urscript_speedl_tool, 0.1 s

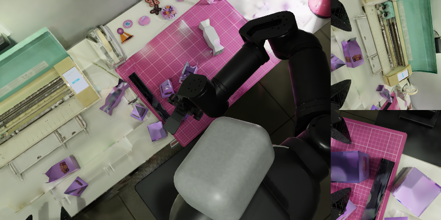R 75 1085 213, -1 100 1, -85 -1 53, 87. L -366 891 -136, -21 56 80, 97 1 25, 92. Camera 1130, 0 98 19, 100 0 0

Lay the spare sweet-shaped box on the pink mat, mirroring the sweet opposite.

speedl(in_tool([-0.025, -0.019, -0.208, 0.11, 0.04, 0.11]), a=5) # right
rq_move(16) # right
speedl(in_tool([0.000, 0.000, 0.000, 0.00, 0.00, 0.00]), a=5) # left
rq_move(0) # left
